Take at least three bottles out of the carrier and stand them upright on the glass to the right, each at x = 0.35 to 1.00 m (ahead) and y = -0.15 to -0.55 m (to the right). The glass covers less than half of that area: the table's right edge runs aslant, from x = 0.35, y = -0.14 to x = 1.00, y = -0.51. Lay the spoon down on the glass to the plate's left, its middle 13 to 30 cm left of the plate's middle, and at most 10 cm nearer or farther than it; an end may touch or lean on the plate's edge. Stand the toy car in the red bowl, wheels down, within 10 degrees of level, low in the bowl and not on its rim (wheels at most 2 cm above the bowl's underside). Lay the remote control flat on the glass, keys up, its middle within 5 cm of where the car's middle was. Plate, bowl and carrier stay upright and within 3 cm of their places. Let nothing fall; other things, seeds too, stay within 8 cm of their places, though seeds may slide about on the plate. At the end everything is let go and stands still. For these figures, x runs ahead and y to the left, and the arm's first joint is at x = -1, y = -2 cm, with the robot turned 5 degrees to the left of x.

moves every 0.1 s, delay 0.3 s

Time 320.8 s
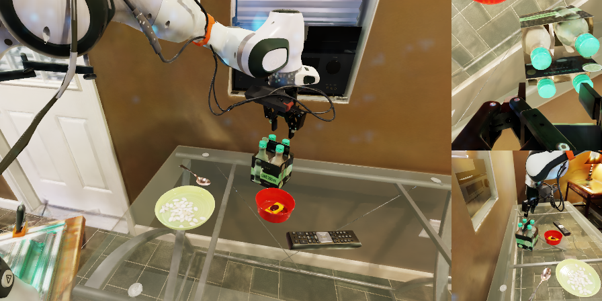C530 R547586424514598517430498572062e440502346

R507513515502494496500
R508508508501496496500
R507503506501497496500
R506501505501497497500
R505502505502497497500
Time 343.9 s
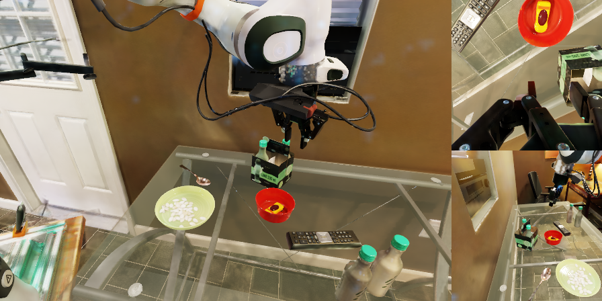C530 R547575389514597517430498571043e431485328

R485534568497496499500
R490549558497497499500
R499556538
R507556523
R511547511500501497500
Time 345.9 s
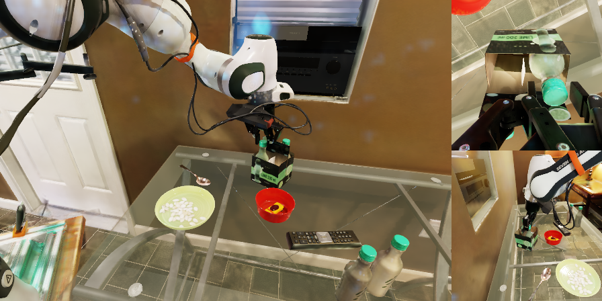C530 R535600426514598517422500563043e438498344

R499499498
R499499498
R499499499
R499498499
R499498499
R499498499
R499498499
R499498499499500500460
R499498499499500500460
R499499499499500500460
R498500499499500500470
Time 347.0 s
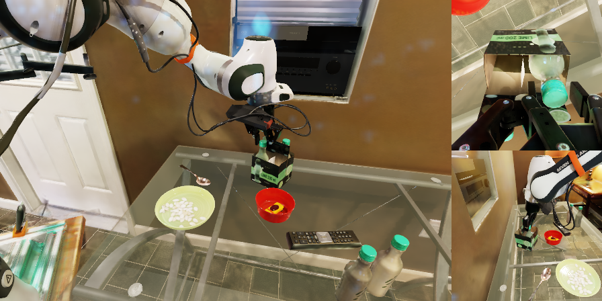C530 R535600427514597517423500563041e438498344

R498500499500500500474
R499500499500500500474
R500487501500500500474
R502474503
R502457503
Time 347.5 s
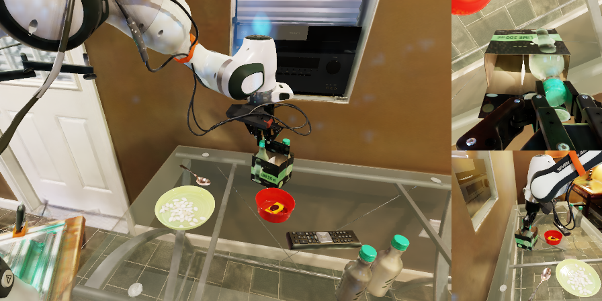C530 R535600426515597517422501563026e438497343

R502443503
R501435503
R501433503
R501432501
R502432500
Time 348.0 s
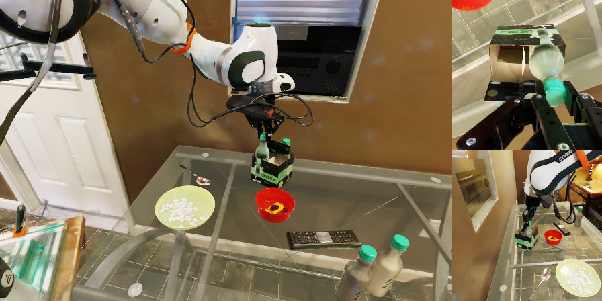C530 R535591426515597517423501563026e436495342

R505441480500502501490
R508451460500504501490
R511474439500507501490
R512494424500508501490
R508509418500508501490
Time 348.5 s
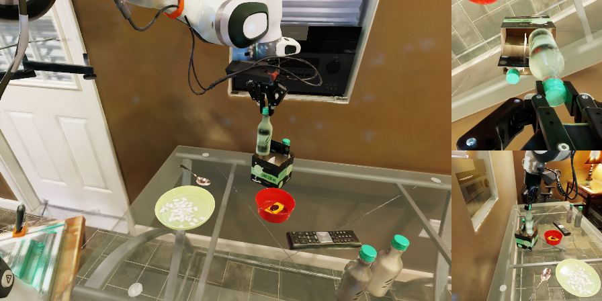C530 R535567424516597517423501564026e431489338

R506515419502507501490
R506515423503507500490
R505513425504507499490
R506511426504508499490
R507510426504508499490
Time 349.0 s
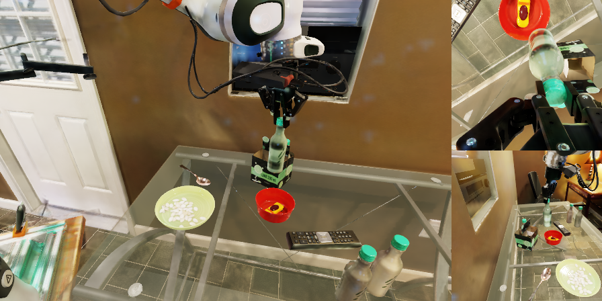C530 R540568394516598511432503573026e427482328

R508510427504508498490
R509510427504508498490
R510510428504508498490
R512509428504507497490
R513510429504507497490
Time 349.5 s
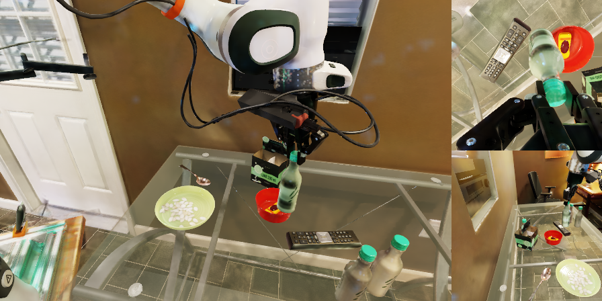C530 R543576362517598508442503582026e423478320

R514512429504507497490
R515515434504506497490
R516517439504504497490
R516521454503502497490
R518524465503501497490
